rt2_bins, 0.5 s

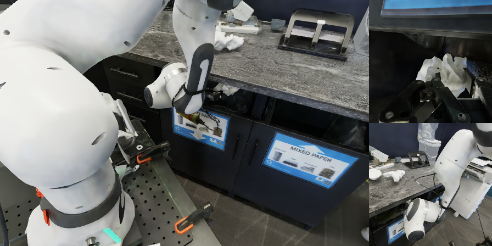R 560 337 -132, 94 8 -33, -15 97 -20, 39. Camera 55 -263 436, 35 62 -70, 87 -49 0

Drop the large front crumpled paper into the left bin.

0 128 128 128 128 127 128 26
